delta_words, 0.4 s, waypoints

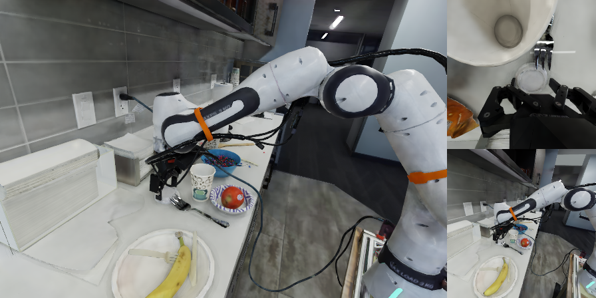R -146 469 631, 0 100 0, -36 0 -93, 88. Camera 484, 5 40 91, 99 -11 0

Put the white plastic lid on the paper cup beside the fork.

R right 1 near 1 tipaway 0 close 5
